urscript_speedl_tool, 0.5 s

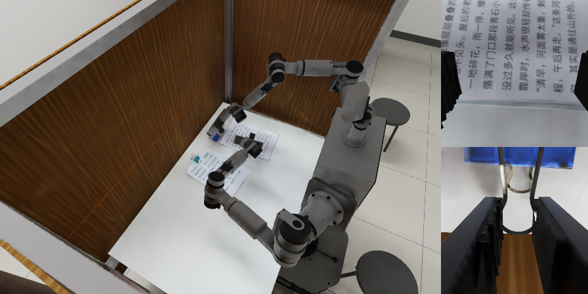R -61 1158 978, -40 89 20, -45 0 -89, 19. L 167 1118 858, 22 79 57, 93 0 -36, 72. Camera 1207, 0 80 60, 100 0 0

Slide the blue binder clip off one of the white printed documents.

speedl(in_tool([0.001, 0.009, 0.004, 0.00, 0.00, 0.00]), a=5) # right
rq_move(255) # right
speedl(in_tool([0.000, 0.000, 0.000, 0.00, 0.00, 0.00]), a=5) # left
rq_move(0) # left
